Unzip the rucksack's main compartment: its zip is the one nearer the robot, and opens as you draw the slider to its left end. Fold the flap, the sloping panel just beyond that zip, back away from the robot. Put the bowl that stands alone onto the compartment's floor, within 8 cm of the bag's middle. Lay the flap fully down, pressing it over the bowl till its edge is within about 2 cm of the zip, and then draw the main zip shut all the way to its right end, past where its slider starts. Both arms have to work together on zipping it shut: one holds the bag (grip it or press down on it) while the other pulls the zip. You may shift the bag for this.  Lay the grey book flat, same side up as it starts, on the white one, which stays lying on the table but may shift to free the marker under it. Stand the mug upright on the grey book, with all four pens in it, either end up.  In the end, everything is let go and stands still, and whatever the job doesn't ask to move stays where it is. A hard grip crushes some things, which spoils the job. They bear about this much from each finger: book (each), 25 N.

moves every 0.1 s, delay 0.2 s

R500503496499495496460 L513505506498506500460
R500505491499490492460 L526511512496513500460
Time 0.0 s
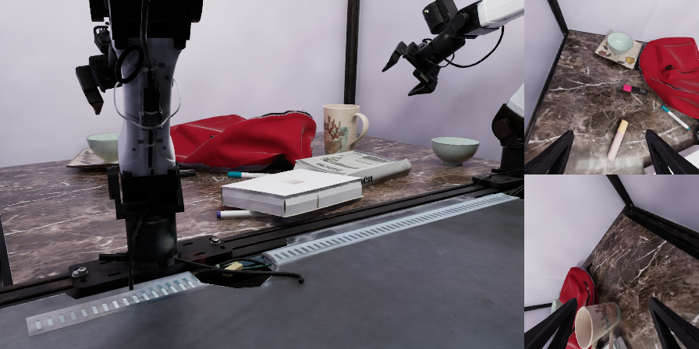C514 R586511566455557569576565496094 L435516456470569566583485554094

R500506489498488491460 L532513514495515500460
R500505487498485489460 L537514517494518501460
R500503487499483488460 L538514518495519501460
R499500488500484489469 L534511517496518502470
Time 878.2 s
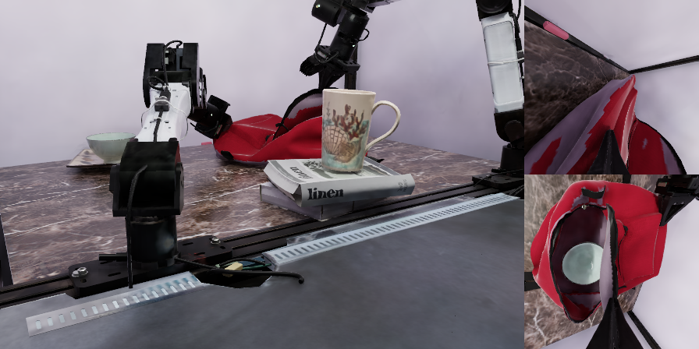C514 R533516545465588532437452561001 L475542569548538579545412515000

R476503514502497502499 L499503499
R474503515503498503499 L501503499
R473502515504498505500 L502503498
R476503512503499506499 L505503498
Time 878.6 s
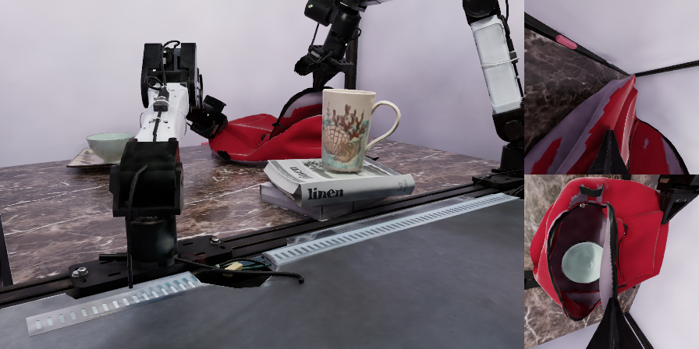C514 R531516548466588532435453560001 L472542570545538581545412516000

R475503513503500506499 L508503497499503499500
R474502514503500507499 L510503497499503499500
R472502514504500507499 L510503497499503499500
R474503512504501508499 L511503496498504499500
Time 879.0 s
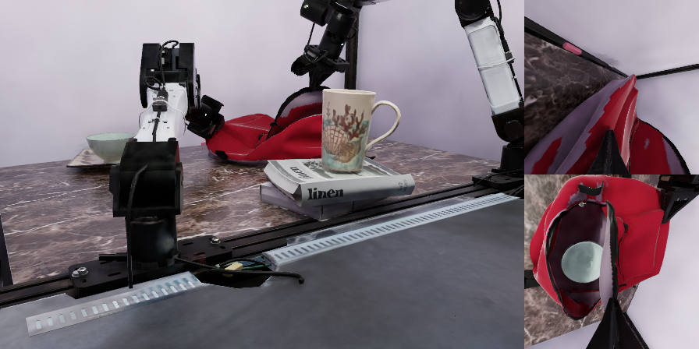C514 R529516550466589532433454559001 L470542570543538582546413516000

R473503512504501509499 L514503496498504498500
R472502515504502509499 L514503496498505498500
R470502516504502509500 L514503496498504499500
R469502517504502510499 L514503496498504499500
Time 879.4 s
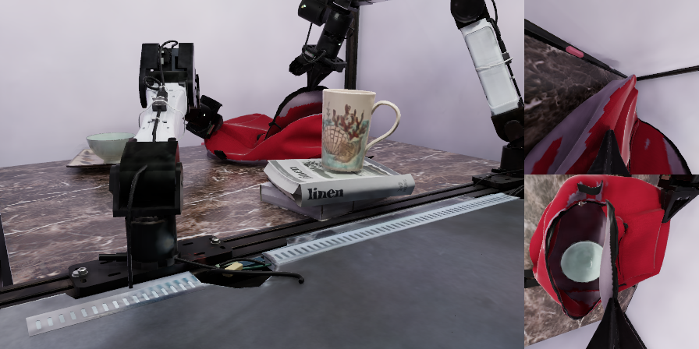C514 R528516551467589531433454558001 L469542570542538582546413517000

R470503515504502510499 L515503496498505498500
R471503514505502510499 L516503495498505498500
R471503513504502510499 L516503495498505498500
R472503513504502510499 L517503495498505498500
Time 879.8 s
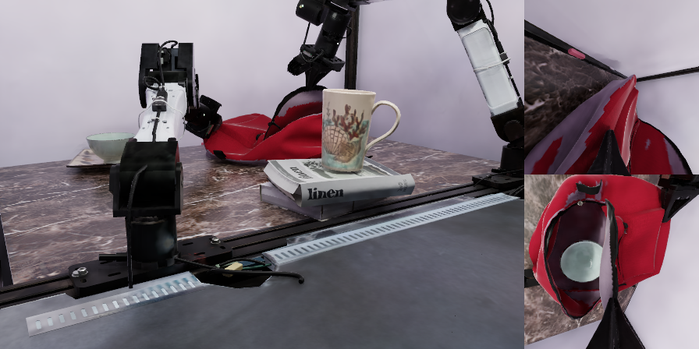C514 R527516551467589531432454558001 L468542570541538583546413517000

R472503513504502510499 L517503495498505498500
R472503513505502510499 L516503495498505498500
R472503513505502510499 L516503495498505498500
R472503513504502510499 L517503495498505498500
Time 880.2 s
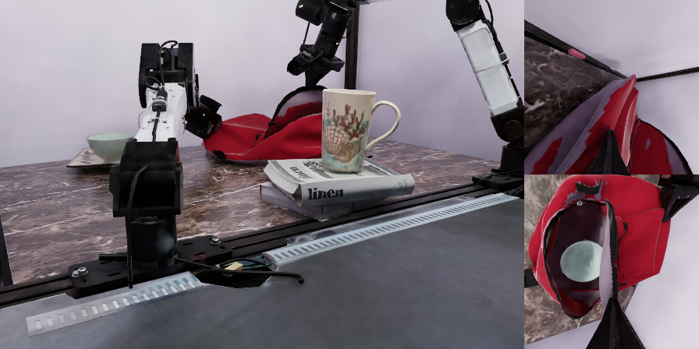C514 R527516552467589531432455558001 L468542570541538583546413517000

R472503513504502510499 L516503495498505498500
R472503513504502510499 L517503495498505498500
R472503512505502511499 L516503495498505498500
R472503512505502511499 L517503495498505498500
R472503513504502511499 L517503495498505498500
R473503513505502511499 L517503495498505498500
R500500500500500500499 L517503495498505498500
R500500500 L517503495498505498500
L517503495498505498500
L517503495498505498500
L517503495498505498500
R498500501500500501533 L517503495498505498500
R498500501500500501533 L517503495498505498500
R499498501500501501525 L517503495498505498500
